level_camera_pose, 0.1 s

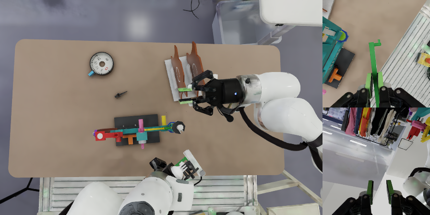R 105 665 90, -99 -3 -11, 9 36 -93, 24. L 79 759 -143, 29 95 8, 63 -12 -77, 8. Camera 1020, 6 99 8, 100 -6 0
R526666272401497489509536407024 L520690214529595508563488423008

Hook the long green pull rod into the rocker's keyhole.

R524666272401488487507538408024 L519684214531595508573481435000
